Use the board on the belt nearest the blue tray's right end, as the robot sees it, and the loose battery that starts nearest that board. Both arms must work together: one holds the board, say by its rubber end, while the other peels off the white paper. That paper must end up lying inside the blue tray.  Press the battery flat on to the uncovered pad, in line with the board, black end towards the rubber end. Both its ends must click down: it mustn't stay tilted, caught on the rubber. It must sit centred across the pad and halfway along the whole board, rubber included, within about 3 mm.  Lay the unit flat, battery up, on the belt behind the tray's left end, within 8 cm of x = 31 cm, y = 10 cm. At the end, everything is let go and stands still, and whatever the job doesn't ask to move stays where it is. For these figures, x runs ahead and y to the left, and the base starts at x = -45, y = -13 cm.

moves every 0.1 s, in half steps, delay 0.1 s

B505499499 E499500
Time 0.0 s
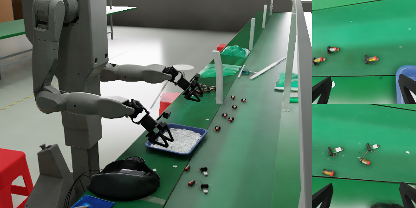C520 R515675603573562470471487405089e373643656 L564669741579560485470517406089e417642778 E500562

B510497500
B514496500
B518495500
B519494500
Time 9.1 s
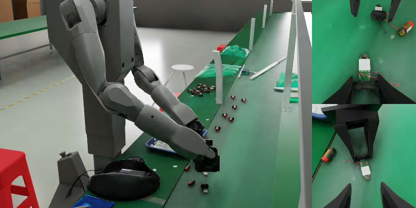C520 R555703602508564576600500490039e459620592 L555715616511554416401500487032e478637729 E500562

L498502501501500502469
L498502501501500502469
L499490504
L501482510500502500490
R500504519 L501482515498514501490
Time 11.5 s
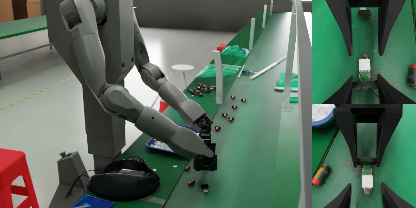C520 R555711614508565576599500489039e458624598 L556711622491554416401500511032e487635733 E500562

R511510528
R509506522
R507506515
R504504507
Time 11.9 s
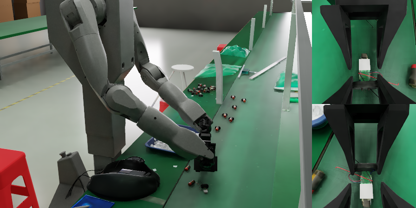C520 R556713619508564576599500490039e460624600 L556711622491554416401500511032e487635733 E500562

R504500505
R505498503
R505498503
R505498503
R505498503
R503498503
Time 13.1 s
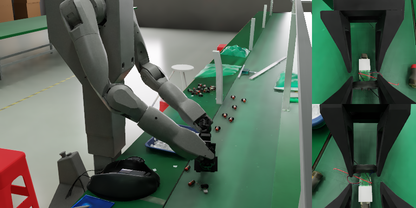C520 R556713619508564576600500490034e461624601 L556711622491554416401500511032e487635733 E500562

R502498499500500500492
R497500499500500500492
R499500498500500500492
R497500499501500502492
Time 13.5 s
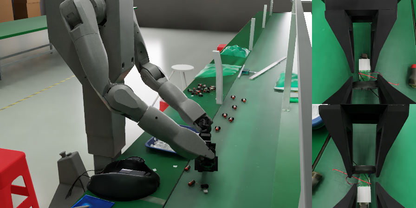C520 R556713619508564576600499490022e461623601 L556711622491554416401500511032e487635733 E500562

R500500500501500502492
R500500500500500500492
R502498499500500500494
R502498499500500500495
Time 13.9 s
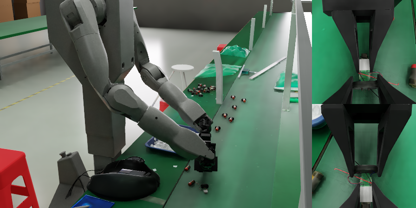C520 R556713619507564576600500491015e461623601 L556711622491554416401500511032e487635733 E500562

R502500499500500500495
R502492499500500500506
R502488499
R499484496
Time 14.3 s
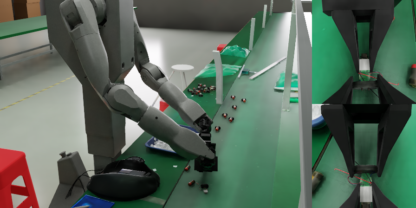C520 R556712619506565576600500492015e461623601 L556711622491554416401500511032e487635733 E500562

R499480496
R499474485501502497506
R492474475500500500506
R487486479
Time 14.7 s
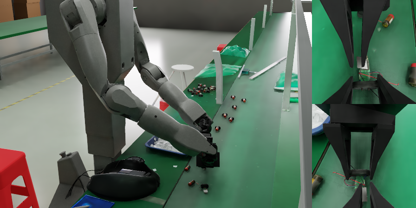C520 R558707618508564576600498491008e459623599 L556711622491554416401500511032e487635733 E500562

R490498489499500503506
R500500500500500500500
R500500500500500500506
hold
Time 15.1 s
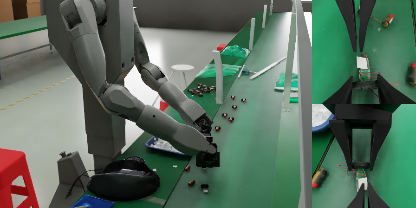C520 R557706616508565576600499491003e458623597 L556711622491554416401500511032e487635733 E500562

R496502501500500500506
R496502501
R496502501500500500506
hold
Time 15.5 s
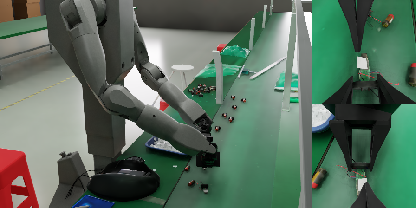C520 R557706616508565576600498491000e458623597 L556711622491554416401500511032e487635733 E500562

hold
hold
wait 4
R501500502501500508529
R501502504503500516529
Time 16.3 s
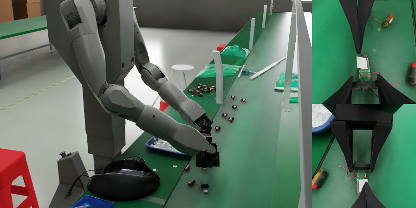C520 R557706616507565576600500490009e460623597 L556711622491554416401500511032e487635733 E500562

R501504504504500524520
R512498511504500526500
R516494512504498524500
R516494512503498522500
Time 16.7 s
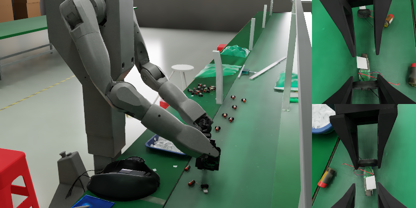C520 R555708616497564577598516491028e466620601 L556711622491554416401500511032e487635733 E500562

R512494511501500516500
R511494507502500512500
R506496504502500506500
hold
